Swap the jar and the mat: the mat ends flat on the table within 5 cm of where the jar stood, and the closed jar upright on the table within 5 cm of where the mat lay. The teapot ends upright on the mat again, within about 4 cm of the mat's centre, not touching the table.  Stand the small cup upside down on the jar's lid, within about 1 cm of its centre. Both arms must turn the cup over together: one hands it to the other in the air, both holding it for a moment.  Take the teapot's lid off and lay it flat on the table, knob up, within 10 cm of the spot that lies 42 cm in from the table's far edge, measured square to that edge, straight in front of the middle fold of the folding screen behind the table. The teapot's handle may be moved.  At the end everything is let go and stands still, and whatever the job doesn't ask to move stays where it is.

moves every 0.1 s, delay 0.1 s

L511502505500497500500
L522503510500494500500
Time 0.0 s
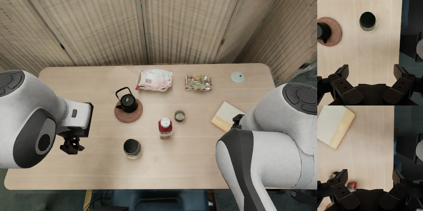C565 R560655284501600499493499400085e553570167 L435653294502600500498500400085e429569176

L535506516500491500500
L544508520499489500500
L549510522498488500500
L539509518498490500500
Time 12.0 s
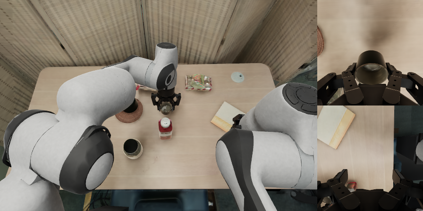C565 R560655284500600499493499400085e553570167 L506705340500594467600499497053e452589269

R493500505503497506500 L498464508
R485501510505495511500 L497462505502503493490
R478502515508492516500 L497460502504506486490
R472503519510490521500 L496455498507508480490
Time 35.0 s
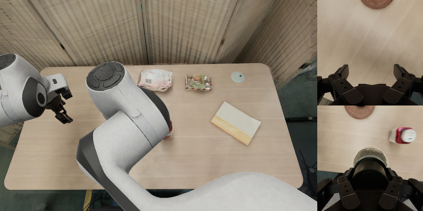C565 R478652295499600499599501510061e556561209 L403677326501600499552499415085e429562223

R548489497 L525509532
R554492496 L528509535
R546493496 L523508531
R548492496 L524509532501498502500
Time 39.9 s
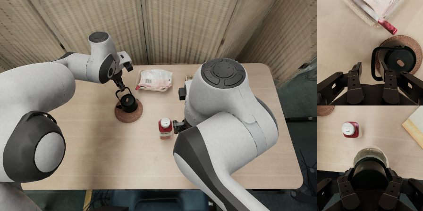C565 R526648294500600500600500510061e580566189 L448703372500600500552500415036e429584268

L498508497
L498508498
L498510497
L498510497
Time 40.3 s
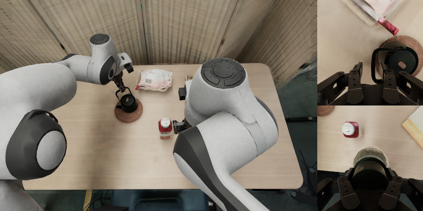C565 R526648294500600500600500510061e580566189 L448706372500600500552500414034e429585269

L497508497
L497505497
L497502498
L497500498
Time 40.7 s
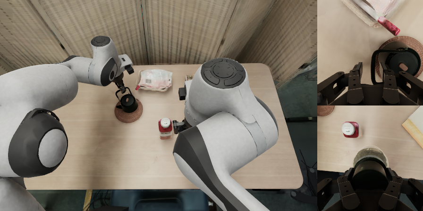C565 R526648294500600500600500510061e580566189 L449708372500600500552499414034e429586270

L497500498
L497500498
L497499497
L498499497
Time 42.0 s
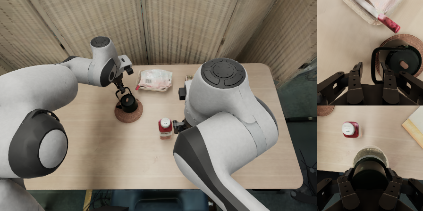C565 R526648294500600500600500510061e580566189 L448708371500600500551500414034e429586270

hold
hold
L501500500500500500466
L501500500500499500466
L501500500500499500470
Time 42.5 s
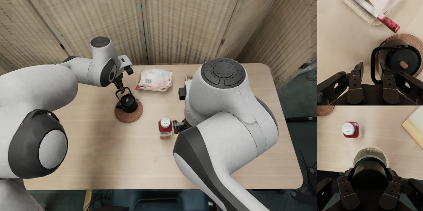C565 R526648294500600500600500510061e580566189 L448708371500600500551500414026e429585270

L500500500500499500479
L500500501500499500488
L500500501500499500492
L500500501500499500492
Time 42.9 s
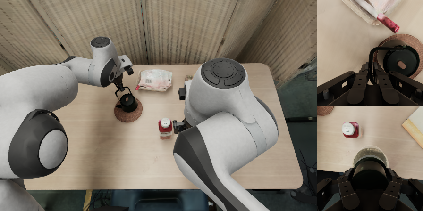C565 R526648294500600500600500510061e580566189 L448708371500600500551500414008e429585270

L500500501500499500492
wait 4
L500491500
L499483499
L497482496500492500492
L494483492500486500492
L491486485499480500492
L490490480499476500492
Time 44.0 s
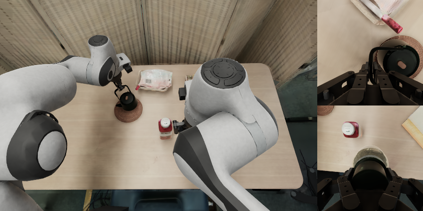C565 R526648294500600500600500510061e580566189 L446706371500600501558500419008e429584268

L489492477499474500492
L490493477500473500492
L491493477500473500492
L493492477501473500492
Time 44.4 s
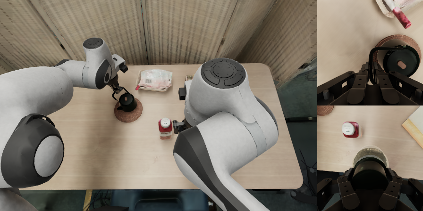C565 R526648294500600500600500510061e580566189 L443705367500600499576499434008e430582266

L494492476501473500492
L496492476501473500492
L496492475501473500492
L497492475501473500492
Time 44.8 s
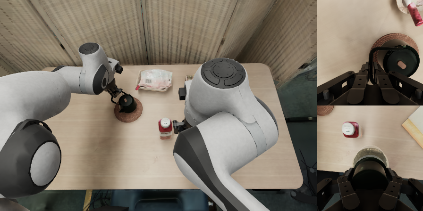C565 R526648294500600500600500510061e580566188 L440705360500600499592499462008e430578262

L498492475501473500492
L498492475501473500492
L500492475501473500492
L502492474501473500492
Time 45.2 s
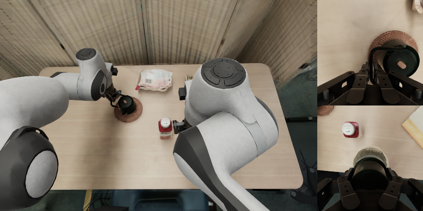C565 R526648294500600500600500510061e580566188 L439705355500600499599500486008e431575258

L504492474501473500492
L505492475501473500492
L505493477501475500492
L504493479501477500492
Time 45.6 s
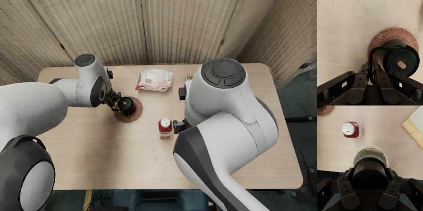C565 R526648294500600500600500510061e580566188 L439705347500600499598500518008e433572253

L503493485501484500492
L503496490502490500492
L503499494502494500492
L503499496502497500492
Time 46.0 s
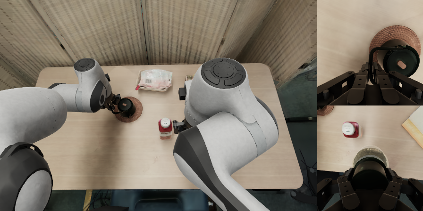C565 R526648294500600500600500510061e580566188 L439705343500600499594500534008e433571251

L503501498
L504502499
L504504501
L504504501
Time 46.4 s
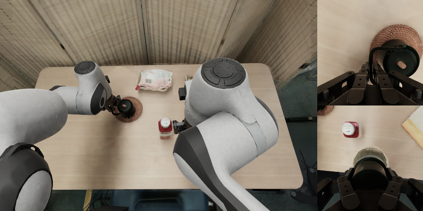C565 R526648294500600500600500510061e580566188 L439707342500600499593500536008e433571251

L504503502
L504502503
L504501504
L504500504
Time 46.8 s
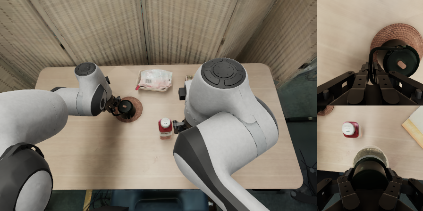C565 R526648294500600500600500510061e580566188 L439708341500600499593500536008e433571251

L503500503
L502500503
L501500502
L501500502
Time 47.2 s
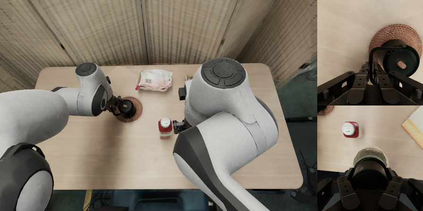C565 R526648294500600500600500510061e580566188 L440708342500600500593500536008e434571251

hold
hold
hold
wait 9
L499500499499500500540
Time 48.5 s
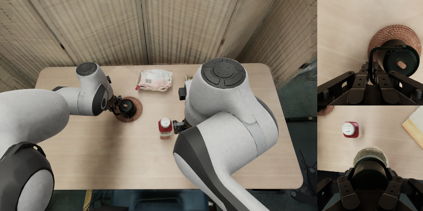C565 R526648294500600500600500510061e580566188 L440708342500600500593500536008e434571251

L499500499499500500540
L499500499499500500540
L498501497499500500540
L498491495499500500540
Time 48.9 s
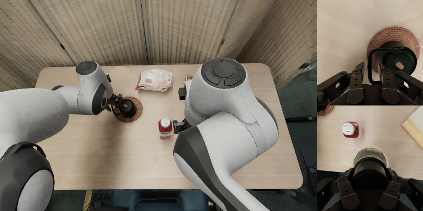C565 R526648294500600500600500510061e580566188 L440707343500600501593499536031e434571251

L498480495499500500540
L500471507499496500540
L502464519500491500533
L503472533500486500525
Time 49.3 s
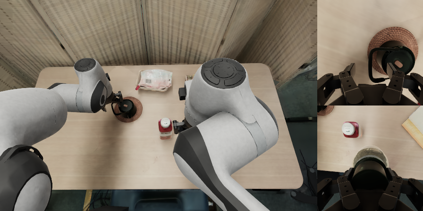C565 R526648294500600500600500510061e580566188 L440703344500600500593500538065e433570250

L504484540500484500516
L504496538499485500508
L505507536499485500500
L504513532499485500500
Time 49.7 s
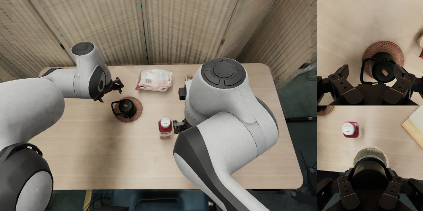C565 R526648294500600500600500510061e580566188 L441695354500600501586499551085e434571251

L504513529499486500500
L503511524499489500500
L503511519499493500500
L502511514499496500500
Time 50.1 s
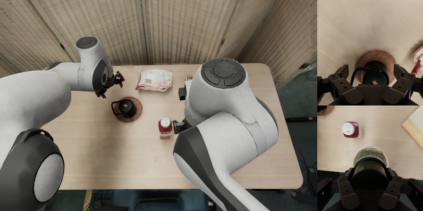C565 R526648294500600500600500510061e580566188 L442697361500600501579500562085e434575258

L502512511
L502512510
L502512509
L502511509
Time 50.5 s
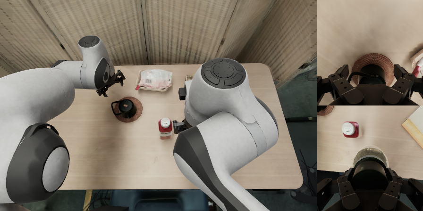C565 R526648294500600500600500510061e580566188 L442700364500600500577500563085e435578261

L501510508
L501508506
L501506505
L501504504
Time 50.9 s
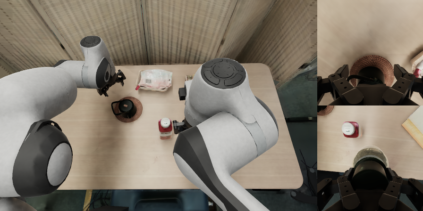C565 R526648294500600500600500510061e580566188 L442701366500600500577500563085e435579263

L501503503
L501503503
L501503502
L501504502
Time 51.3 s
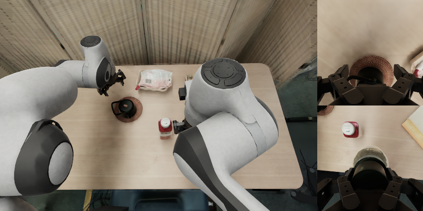C565 R526648294500600500600500510061e580566188 L442701366500600500577500564085e435579263

L500503501
hold
hold
hold
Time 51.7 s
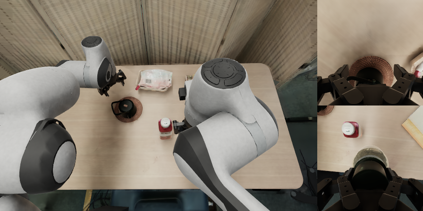C565 R526648294500600500600500510061e580566188 L442702366500600500577500564085e436580264

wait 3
L500512500
L499524501
L499538502
L499547503
L500542504
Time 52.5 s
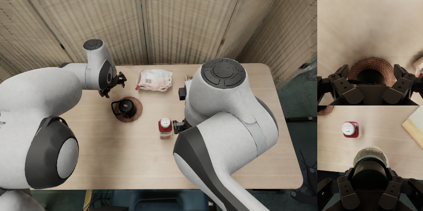C565 R526648294500600500600500510061e580566188 L442706366500600499577501564085e436582265

L500538505
L500531506
L501526506
L501522506
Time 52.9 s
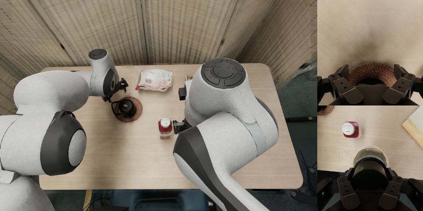C565 R526648294500600500600500510061e580566188 L442720365500600498577502564085e437587271

L501515506
L501513506
L501511505
L501511505
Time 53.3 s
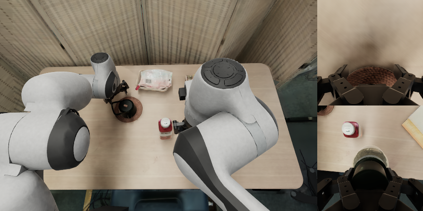C565 R526648294500600500600500510061e580566188 L442725366500600498577502564085e437590274

L501509504
L501510504
L501510504
L501511505
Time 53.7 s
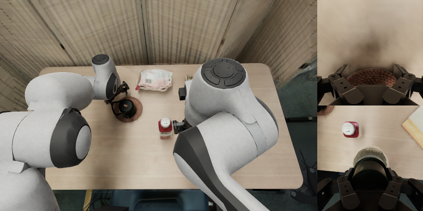C565 R526648294500600500600500510061e580566188 L442727366500600498577502564085e437592275

L501509505
L501506505
L501503504
L501502504
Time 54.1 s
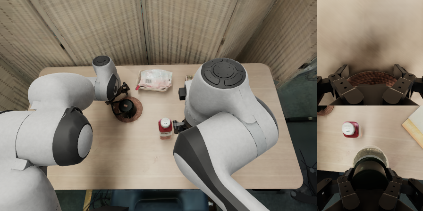C565 R526648294500600500600500510061e580566188 L442729366500600498577501564085e437593276

L500502503
L500502501
hold
hold
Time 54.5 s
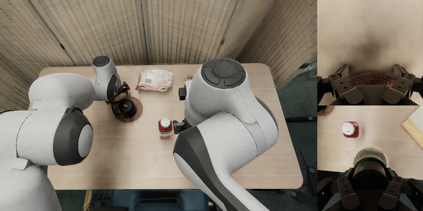C565 R526648294500600500600500510061e580566188 L442729367500600500577500564085e437593276

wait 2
L502501496
L505501493
L507501490
L508501486
L510500482500501499500
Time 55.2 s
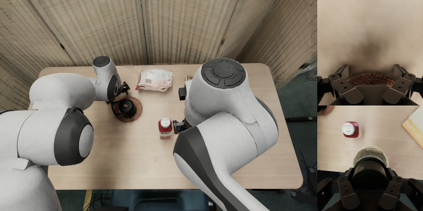C565 R526648294500600500600500510061e580566188 L442729367499600500577500564085e438593276

L512500479
L513499475498502499500
L514498472498503499500
L514497471498503499500
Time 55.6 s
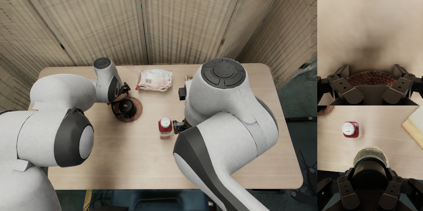C565 R526648294500600500600500510061e580566188 L443730366499600502578499562085e438592275

L513498470498503499500
L512497469497503499500
L511497468497503499500
L511497468497503499500
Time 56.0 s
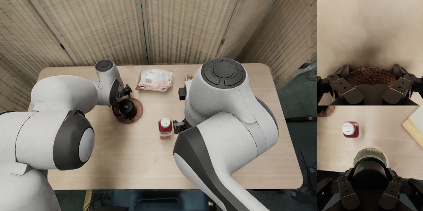C565 R526648294500600500600500510061e580566188 L445729363499600502580499560085e439591274

L511496467497503499500
L511498467497503499500
L510499467497503499500
L510500467497503499500
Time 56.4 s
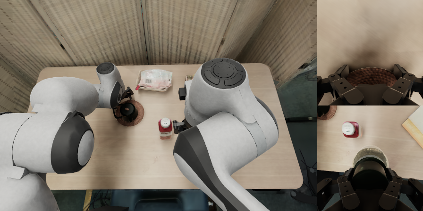C565 R526648294500600500600500510061e580566188 L447729360500600502581499558085e440589272

L510500466497503500500
L511500466497503500500
L511501465497504500500
L511503465497505500500
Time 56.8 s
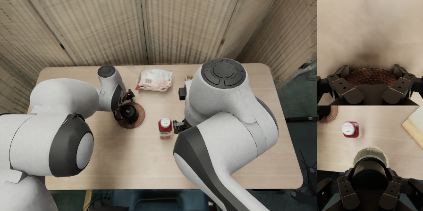C565 R526648294500600500600500510061e580566188 L449730357500600503582499557085e440588271

L510502465497505500500
L510501464496505500500
L511500463496506500500
L512499460496507500500e498485486
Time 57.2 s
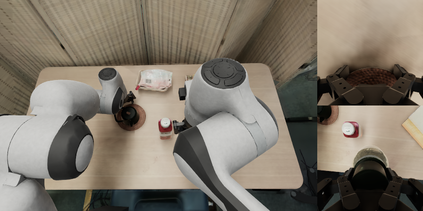C565 R526648294500600500600500510061e580566188 L450730355500600504584498554085e441586270

L513499457496507500500
L512499458496506500500
L510501461496506500500
L509501463497506500500
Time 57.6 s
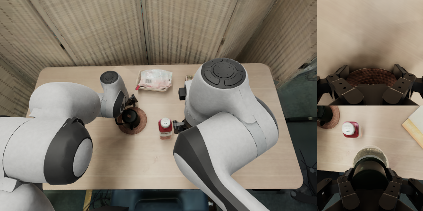C565 R526648294500600500600500510061e580566188 L452730350500600503587498550085e441585268

L508500464497506500500
L508499464497506501500
L508499463496506501500
L508499463496506501500
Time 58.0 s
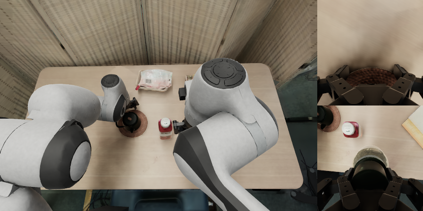C565 R526648294500600500600500510061e580566188 L454730346500600503589498546085e441583267

L508501464496506500500
L508499464497506500500
L507499465497506500500
L507498464497506501500
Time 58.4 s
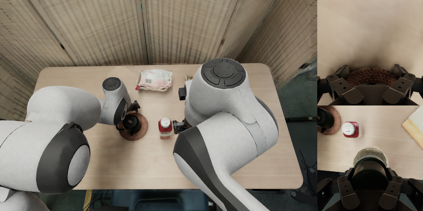C565 R526648294500600500600500510061e580566188 L456730342500600503591498542085e442582265

L507497464497507501500
L507497464497507501500
L507497465497506500500
L506496466497506500500
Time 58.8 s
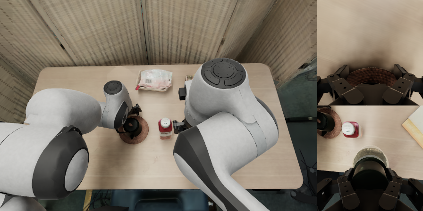C565 R526648294500600500600500510061e580566188 L457730338500600502593499537085e442581264

L505495466497506500500
L505495466497506501500
L505496466498506501500
L504496467498507501500
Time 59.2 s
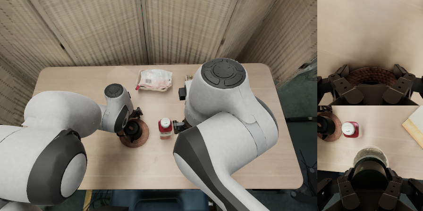C565 R526648294500600500600500510061e580566188 L459729334501600502594499533085e442579262

L504495468498507501500
L504496468498507500500
L504494469498506500500
L504494469498506500500
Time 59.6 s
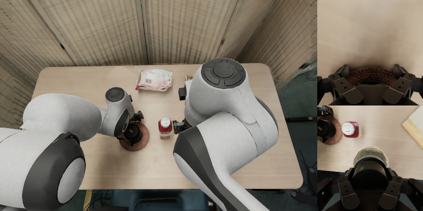C565 R526648294500600500600500510061e580566188 L460729330500600501596499528085e442578260

L503496469498506501500
L503496469499507501500
L503497470499507501500
L503495469498507501500
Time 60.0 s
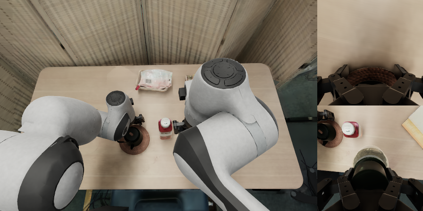C565 R526648294500600500600500510061e580566188 L461730326500600502597499524085e442577259

L503496468498506501500
L503497468498506501500
L502496468498507501500
L502498468498507500500
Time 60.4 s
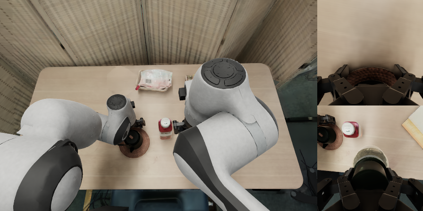C565 R526648294500600500600500510061e580566188 L462730322500600502598499519085e442576257

L502497468498507500500
L502497468498506501500
L501496468498506501500
L501496470498505501500
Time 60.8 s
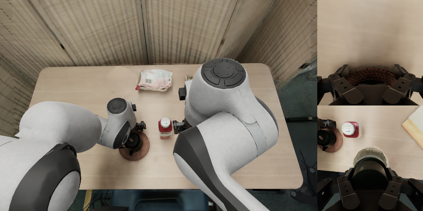C565 R526648294500600500600500510061e580566188 L463730319501600502599499514085e442575256

L500496471498505501500
L500496472498505501500
L500497474498505501500
L500497477498504501500
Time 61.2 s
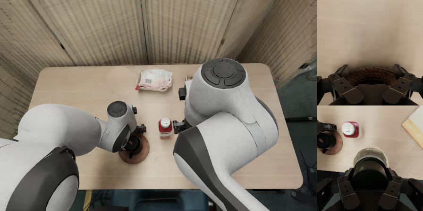C565 R526648294500600500600500510061e580566188 L463730316500600501599499511085e442574255

L500496479498503501500
L500496481498503501500
L500496481498503501500
L500500500500500500500
